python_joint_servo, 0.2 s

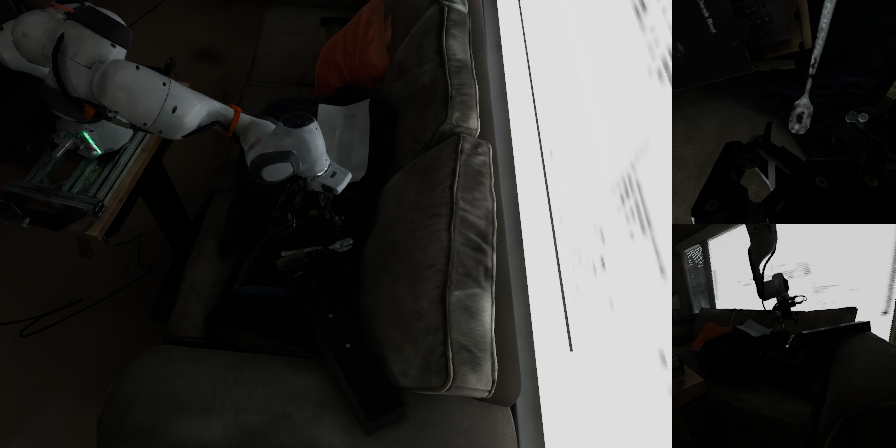R joints -46 60 41 -93 -69 142 2, 716 -132 186, 25 -13 -96, -44 87 -23, 85. Camera 905 -796 1269, -14 53 -84, 97 26 0
arm.servo_j([-0.798, 1.041, 0.720, -1.628, -1.197, 2.482, 0.042])
arm.gripper.move(0.085)

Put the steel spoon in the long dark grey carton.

arm.servo_j([-0.759, 1.097, 0.698, -1.553, -1.198, 2.491, 0.129])
arm.gripper.move(0.084)
